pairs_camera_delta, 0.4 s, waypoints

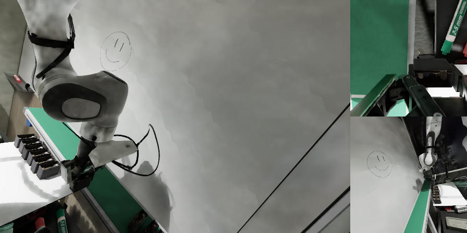R -294 204 444, -40 89 22, -43 3 -90, 50. Camera 511, 45 -86 -23

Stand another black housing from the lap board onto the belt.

position x=+125 y=+69 z=+10 rotation rx=-0.9 ry=+0.8 rz=+1.9 grip=-40
